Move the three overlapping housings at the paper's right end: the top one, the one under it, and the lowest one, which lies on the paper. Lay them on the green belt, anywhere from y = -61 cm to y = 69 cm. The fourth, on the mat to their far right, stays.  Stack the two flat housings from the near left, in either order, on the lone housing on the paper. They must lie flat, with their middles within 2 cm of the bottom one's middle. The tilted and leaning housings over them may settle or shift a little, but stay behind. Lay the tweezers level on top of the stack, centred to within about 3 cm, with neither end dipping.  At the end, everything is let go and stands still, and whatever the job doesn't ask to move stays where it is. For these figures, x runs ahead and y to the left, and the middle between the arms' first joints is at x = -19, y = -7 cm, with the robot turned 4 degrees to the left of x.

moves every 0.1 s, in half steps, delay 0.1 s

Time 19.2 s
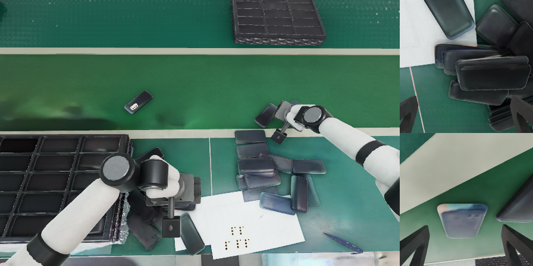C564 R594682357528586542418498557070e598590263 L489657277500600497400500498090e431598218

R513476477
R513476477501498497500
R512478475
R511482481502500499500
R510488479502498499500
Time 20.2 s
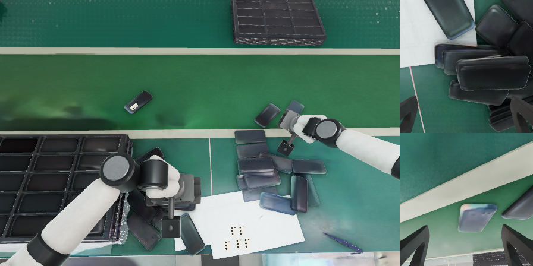C564 R594677345525586544415498552070e613582256 L489657277500600497400500498090e431598218

R509492470499498498500
R506492469502498499500e527490479
R506492469502498499500e526492478
R509498467499498498500
R511500466499498498500
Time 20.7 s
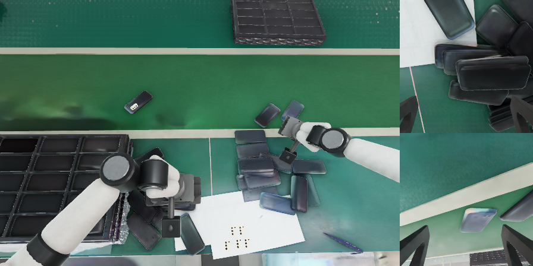C564 R593675338522586546413497548070e618579252 L489657277500600497400500498090e431598218

R508498466
R506496469502498499500
R505490472502496499500
R506492469
R506494469502498499500
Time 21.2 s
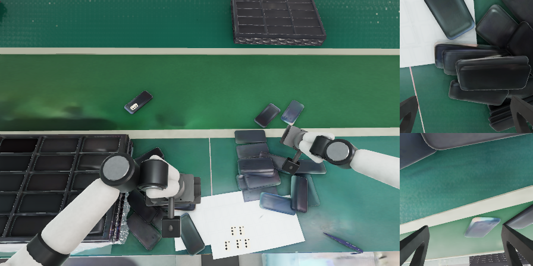C564 R593676331521587545411498546070e621577249 L489657277500600497400500498090e431598218

R504494471502496499500
R504494471
R504492471502498499500
R503492472502496499500
R504494471
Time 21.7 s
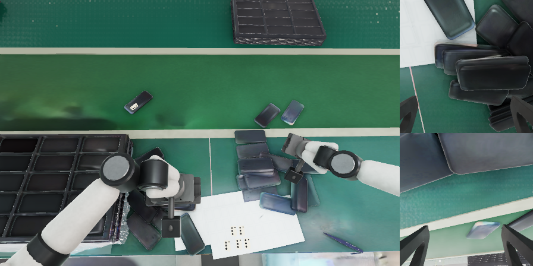C564 R592675322520586546410498543070e624574245 L489657277500600497400500498090e431598218

R504494471501498502500
R503494469501496502500
R503494469
R504494471502498499500
R503492472
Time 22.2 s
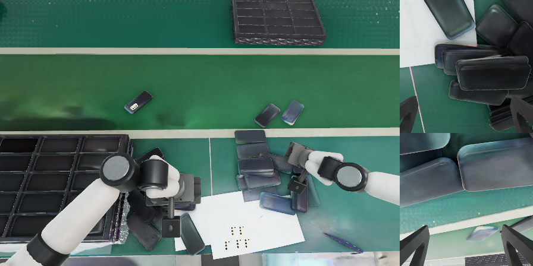C564 R592675315517587547408497539070e626571241 L489657277500600497400500498090e431598218

R503492469500498500500
R503494469500496500500
R503494469
R503494469502498499500
R502494470502496499500
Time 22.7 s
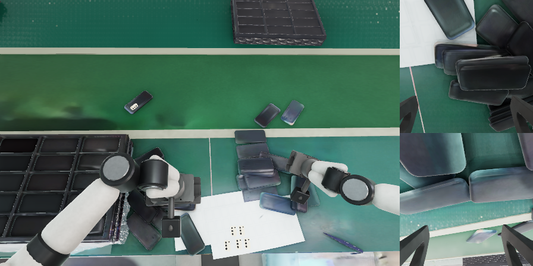C564 R591674308516587547407497536070e628569238 L489657277500600497400500498090e431598218

R504494471
R503494469501498502500
R500494468501496502500
R502494470
R502492470500498500500
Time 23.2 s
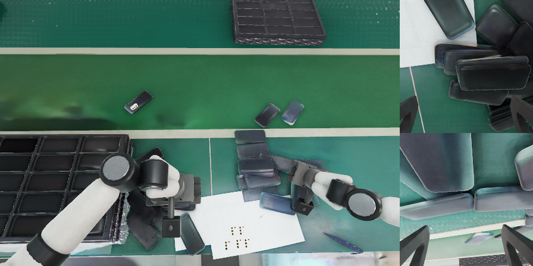C564 R591674300513587548405497532070e630567234 L489657277500600497400500498090e431598218

R502492470500498500500e512494475
R503494469502498499500e512496475
R503502462500498500500
R502498467500498500500
R503500464
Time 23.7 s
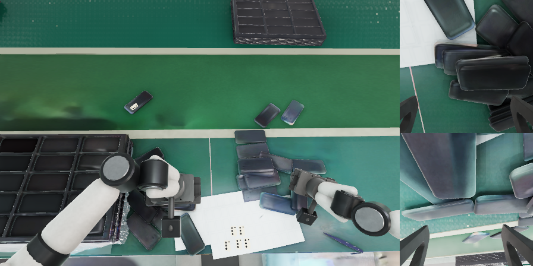C564 R590673294511586550404496528070e632565230 L489657277500600497400500498090e431598218

R500500468500498500500
R499498469
R501498473501498502500
R500498476
R502498477
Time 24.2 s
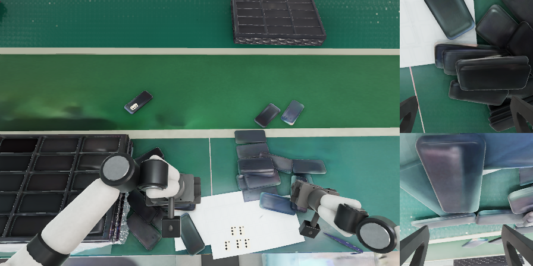C564 R589674286510587549403496526070e633565227 L489657277500600497400500498090e431598218

R500498478500498500500
R501498480
R503498483
R499498484
R498496487
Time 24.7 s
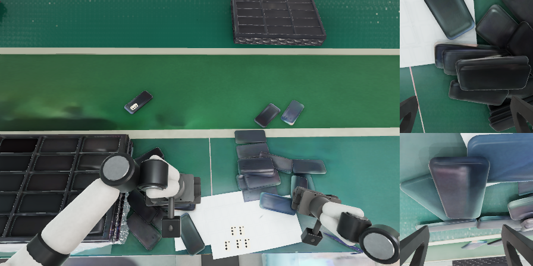C564 R589674282509587549403496524070e634564225 L489657277500600497400500498090e431598218

R501500487
R502504489500500500500
R502504489
R503506486
R503508486
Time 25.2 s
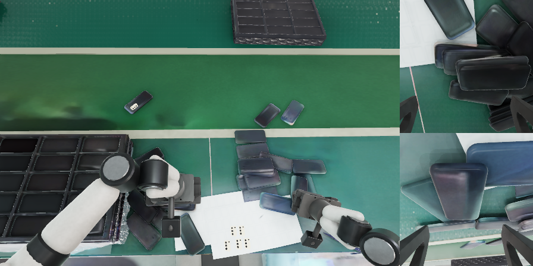C564 R589675280508586550403496523070e634564224 L489657277500600497400500498090e431598218

R503508486
R501506487e506510491
R499508488e508510490
R503508486
R501506487
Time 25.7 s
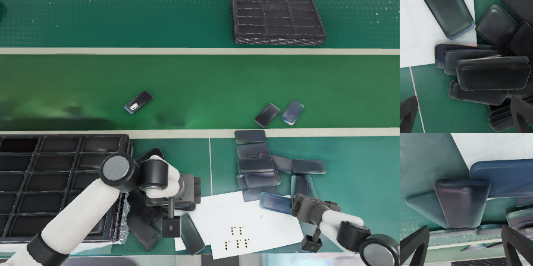C564 R589677278508586550403496523070e634566224 L489657277500600497400500498090e431598218

R502504489
R503502493
R501500494
R502498496
R502498496
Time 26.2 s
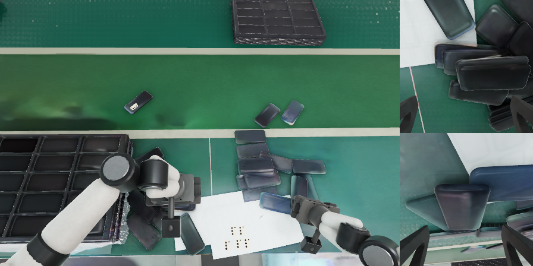C564 R589678277508586550403495523070e635567224 L489657277500600497400500498090e431598218

hold
R502498496
hold
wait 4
R499506503
R499512503
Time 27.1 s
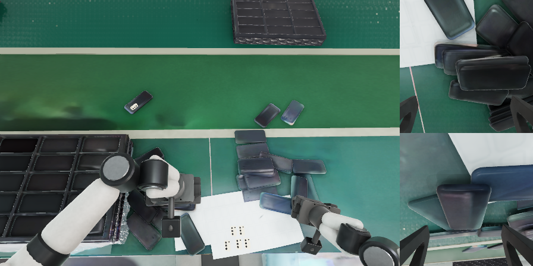C564 R589677277508586550403496524070e635567223 L489657277500600497400500498090e431598218

R499516503
R502516506502498499500
R499514506
R499514506
R498512504
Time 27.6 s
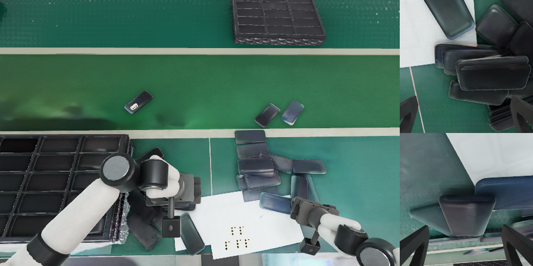C564 R590681276509586550403496524070e635569225 L489657277500600497400500498090e431598218

R498512504
R496510505
R497512507
R498512508
R497510509
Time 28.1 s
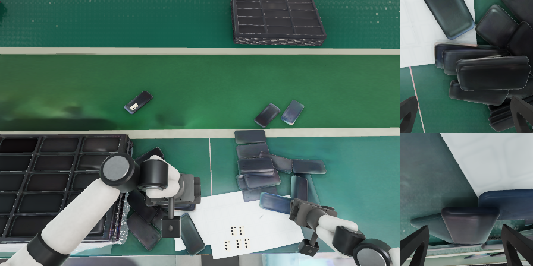C564 R590683275509587549403497524070e634571226 L489657277500600497400500498090e431598218

R496510508
R496510508
R496510508
R496508508
R496504508
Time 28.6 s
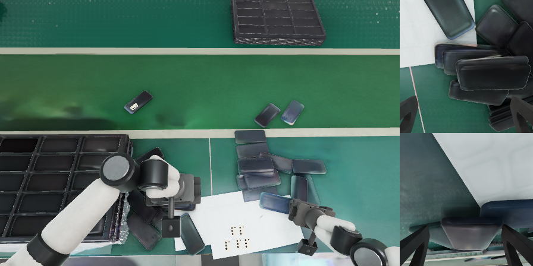C564 R590685275510587549403497524070e634572227 L489657277500600497400500498090e431598218

R494502509
R496500508
R496500508
R498500504
hold
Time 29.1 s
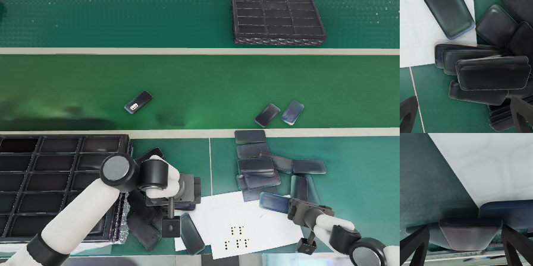C564 R590686276509586550403497524070e634573228 L489657277500600497400500498090e431598218

hold
hold
R500500500500500500491
R500500500500500500491
R500500500500500500482
R500500500500500500482
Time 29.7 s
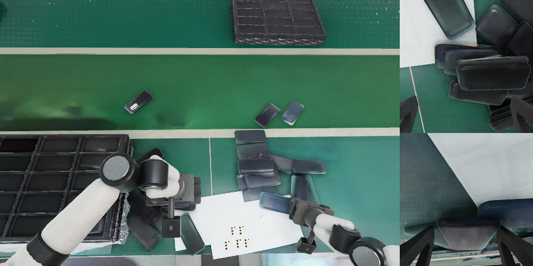C564 R590686277509586550403496524057e634573228 L489657277500600497400500498090e431598218

R500500500500500500482
R500500500500500500482
R500500500500500500491
R500500500500500500491
R500488500500500500491
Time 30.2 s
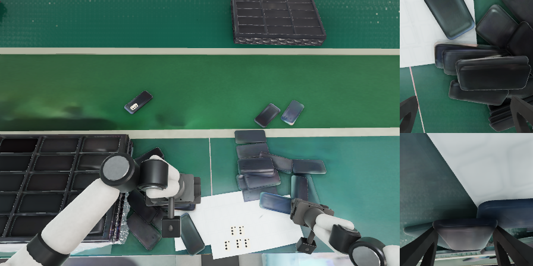C564 R589686277509586550403496524053e634573228 L489657277500600497400500498090e431598218

R499476503
R498478501
R502478506501508497490
R503478508499516498490
R499474513500516500490
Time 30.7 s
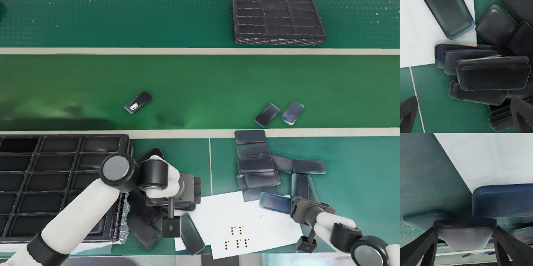C564 R589683277510586549403496525053e634571227 L489657277500600497400500498090e431598218

R502474518502514499490
R506480513500514500490
R503488508500510500490
R505492504
R503496498
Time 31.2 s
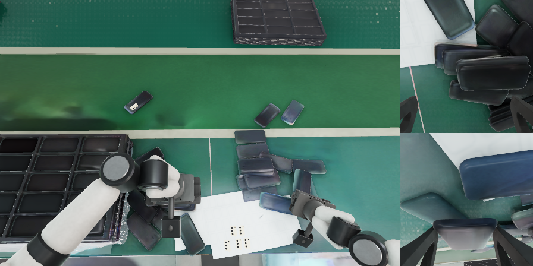C564 R588679280514586549406496534053e634570227 L489657277500600497400500498090e431598218

R502496499
R502496499
R502496499
hold
hold
hold
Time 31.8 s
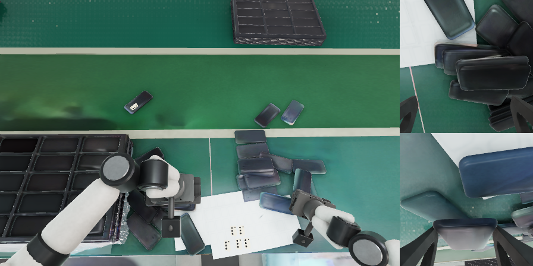C564 R588678281514586549406496534053e634570227 L489657277500600497400500498090e431598218

hold
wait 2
R495496511
R490494521
R486490529
R486494522
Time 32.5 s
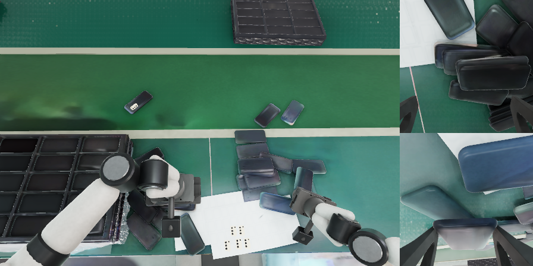C564 R588677283516586549407496536053e634570227 L489657277500600497400500498090e431598218

R485498520
R485500524
R484498530
R485498527
R485498527499500498490
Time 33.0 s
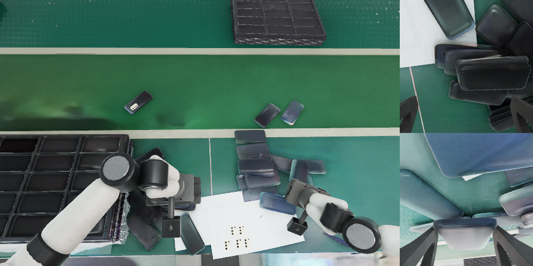C564 R585676288515586549407496536053e633571231 L489657277500600497400500498089e431598218

R484496530
R483496528
R488500518
R488502518
R486504522
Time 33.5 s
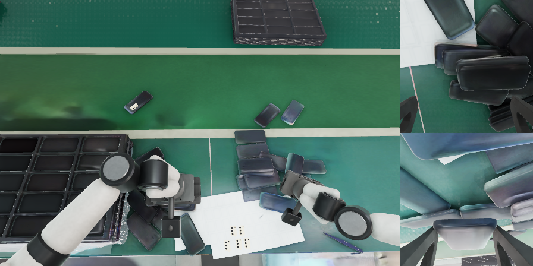C564 R582674294516586548407496537053e631572234 L489657277500600497400500498089e431598218

R481504529
R481506525
R481506522
R481506522497500499490
R480506523
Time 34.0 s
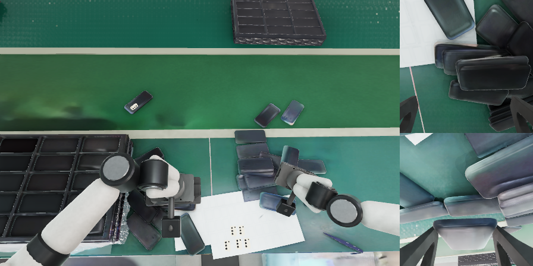C564 R579674300516586549407496537053e629574238 L489657277500600497400500498089e431598218

R480506521
R482508519
R482508519
R480508523
R478508524
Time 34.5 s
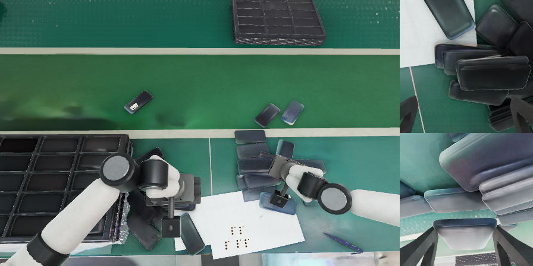C564 R575674307517586549407497538053e626576242 L489657277500600497400500498089e431598218

R480508523497500499490
R480506523
R478506522
R481508518
R482508519
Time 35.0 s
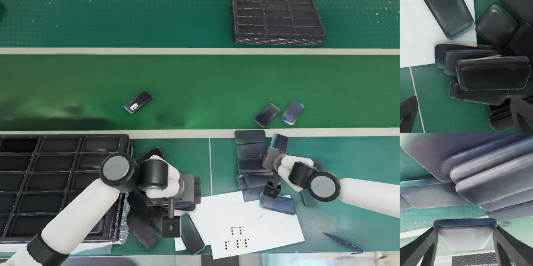C564 R571674313517586548408497538053e623579246 L489657277500600497400500498089e431598218

R481508522
R478506524500500500490e487524513
R478508522e487524513
R477510520
R481510522
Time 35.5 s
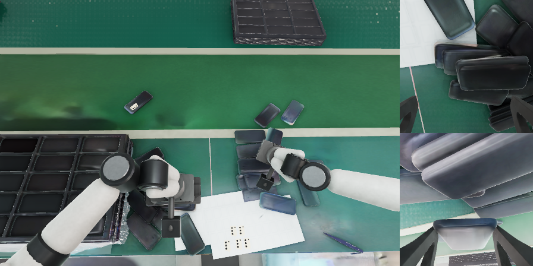C564 R568674319518586548408497539053e620583249 L489657277500600497400500498089e431598218

R479504526
R480506521497500499490
R481508518
R477508520
R478506522
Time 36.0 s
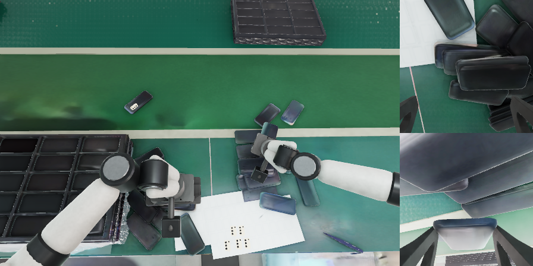C564 R564674325518586548408498539053e616585253 L489657277500600497400500498089e431598218

R478506522
R480506523
R477508523500500500490
R477508523
R478508517
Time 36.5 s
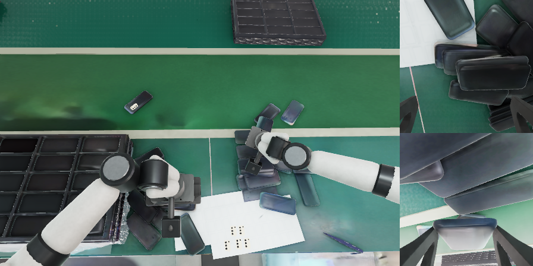C564 R560675331519586548408498540053e612587256 L489657277500600497400500498089e431598218

R480506521
R480506521497500499490
R480506523
R475506524
R477508523
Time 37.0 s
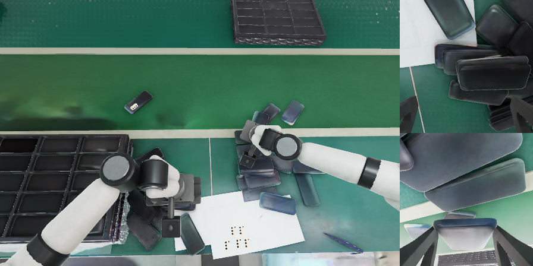C564 R557675337519586548409498541053e607590259 L489657277500600497400500498089e431598218

R476508521
R476506521
R477504520
R481508522500500500490
R485512524
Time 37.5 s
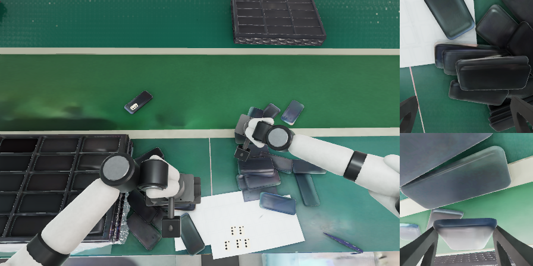C564 R553675343520586547409498542053e601592262 L489657277500600497400500498089e431598218

R485516524
R482516524
R481514525
R480514523
R482512517
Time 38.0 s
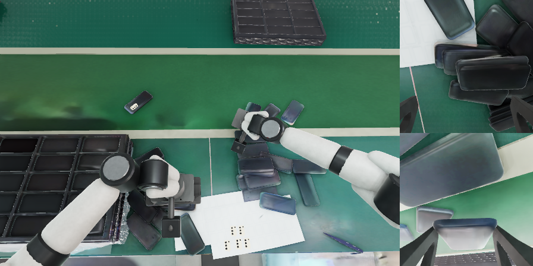C564 R552678350521586547410499543053e594594264 L489657277500600497400500498089e431598218

R487516513
R494518513
R499520513
R498520511
R494518509
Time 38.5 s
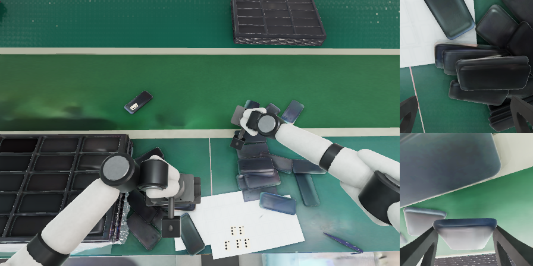C564 R552680354521586547409499543053e589596265 L489657277500600497400500498089e431598218

R493516507
R493516507
R494516506
R493514504
R491510501
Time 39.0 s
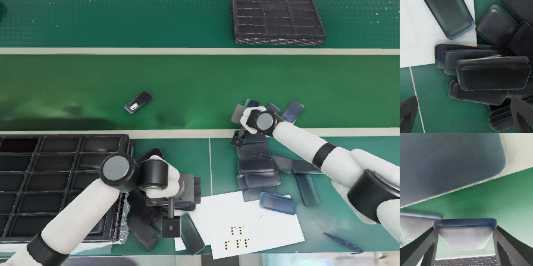C564 R553682357521586547409499542053e585597266 L489657277500600497400500498089e431598218

R493510500
R493514500
R496516501
R494516499
R493516500
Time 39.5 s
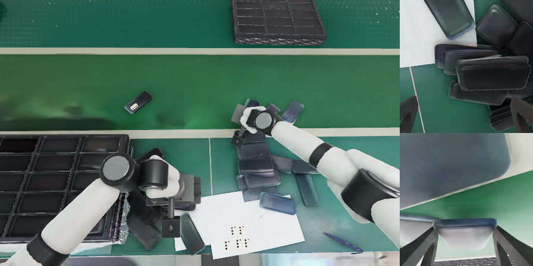C564 R553684358521586547409499542053e582598266 L489657277500600497400500498089e431598218

R493516500
R493516500
R493516500
R493516500
R492516498
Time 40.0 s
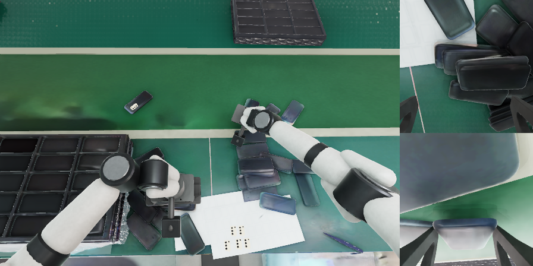C564 R554686360521586547409498542053e579598267 L489657277500600497400500498089e431598218

R491512497
R489510495
R491506494
R494508494
R495506496
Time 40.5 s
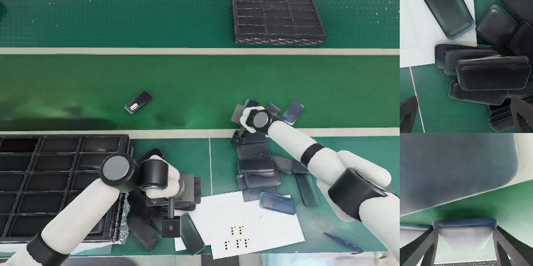C564 R554687360521586547409498542053e577598267 L489657277500600497400500498089e431598218

R494506494
R497506495
R496504498
hold
hold
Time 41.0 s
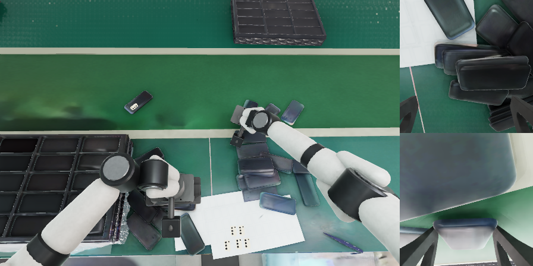C564 R553688359520586547409498542053e577599267 L489657277500600497400500498089e431598218

hold
hold
hold
R500498500500500500518
R500496500500500500518
R502484499500500500514
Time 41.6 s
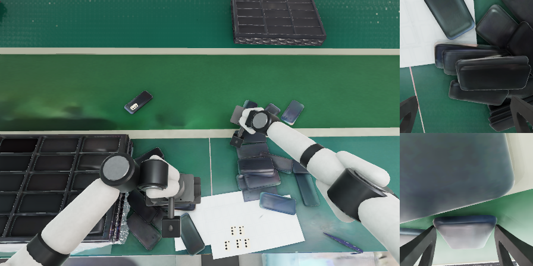C564 R553688359520586547409498542062e577599267 L489657277500600497400500498089e431598218

R501474497500498500500
R510464501
R518472505503500498500
R519478497502494499500
R516482484501488497500
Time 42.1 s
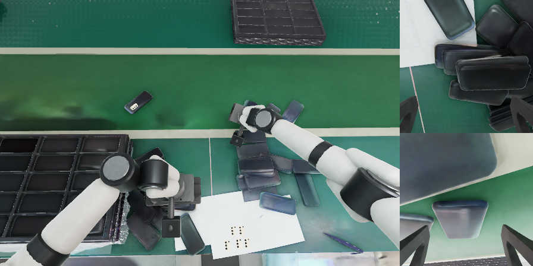C564 R551683358517586547408497538070e583597267 L489657277500600497400500498089e431598218

R519476482501486497500
R520474484502484499500
R518482491500490500500
R517488486500490500500
R513488479500486500500
